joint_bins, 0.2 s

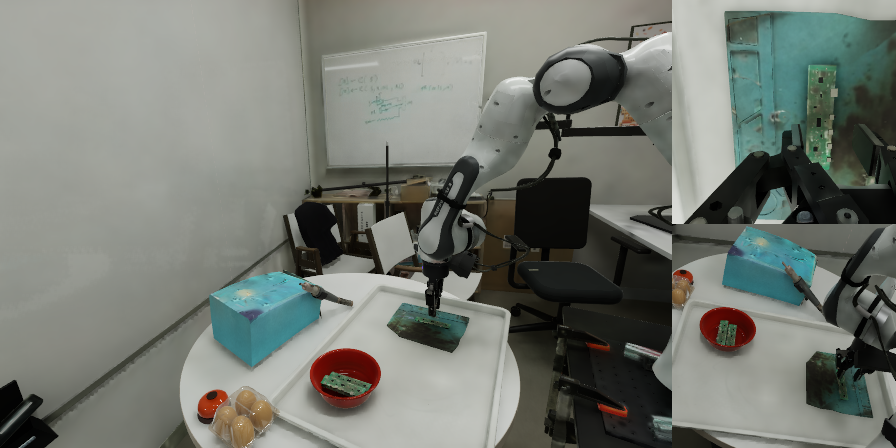R joints -2 37 -12 -125 19 160 -30, 519 -155 61, 0 -1 -100, -2 100 -1, 44. Camera 302 740 590, 50 -82 -27, -86 -51 -5

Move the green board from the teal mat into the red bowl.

126 133 130 130 129 131 127 128
